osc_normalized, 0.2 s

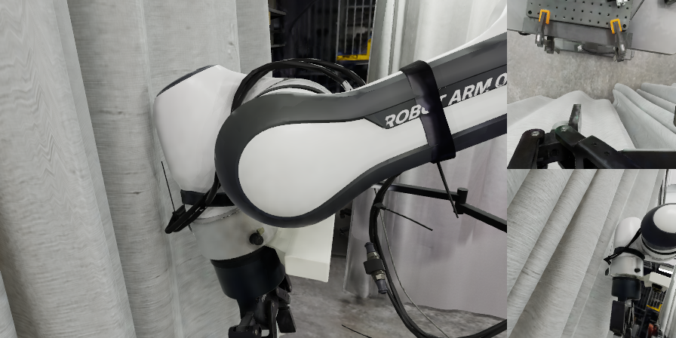R 328 108 357, -29 -9 -95, -16 99 -4, 88. Camera 216 446 718, 39 -87 -32, -91 -41 0

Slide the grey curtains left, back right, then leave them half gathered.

[-0.004, -0.094, 0.063, 0.013, -0.069, 0.002, -1.00]
